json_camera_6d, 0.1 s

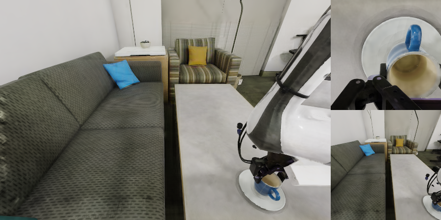R 336 231 435, 4 85 53, -100 0 7, 63. Camera 510, -1 -84 -54
{"arm": {"position": [0.336, 0.231, 0.435], "rotation": [-0.059, 0.534, -0.844, -0.998, -0.001, 0.069], "gripper": 0.063}}

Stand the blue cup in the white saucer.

{"arm": {"position": [0.339, 0.235, 0.448], "rotation": [-0.056, 0.539, -0.840, -0.998, -0.017, 0.056], "gripper": 0.023}}
